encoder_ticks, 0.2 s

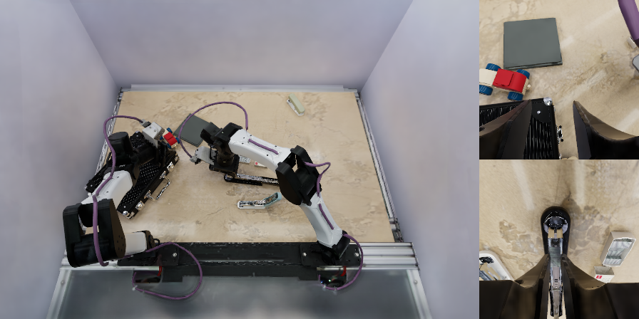R joints 49 132 112 -65 -4 -32, 293 25 53, 0 11 -99, 99 -14 -2, 11. L joints 10 77 35 10 44 22, 357 261 131, 73 -56 -39, -61 -79 1, 49. Camera -135 4 957, 47 0 -88, 0 -100 0
2610,3546,3327,1310,2008,1678,11,2167,2922,2451,2159,2545,2303,49

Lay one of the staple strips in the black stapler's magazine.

2610,3546,3327,1310,2008,1678,26,2167,2922,2451,2159,2545,2303,49
